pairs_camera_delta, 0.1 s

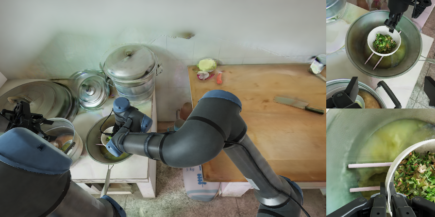R -221 169 1046, -11 62 78, -99 -13 -4, 6. L -482 98 800, 56 25 79, 49 67 -56, 88. Camera 1011, -3 -63 -77

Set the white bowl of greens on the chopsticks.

R: position x=+0 y=+2 z=+2 grip=-6 | L: position x=+0 y=+0 z=+0 grip=-1
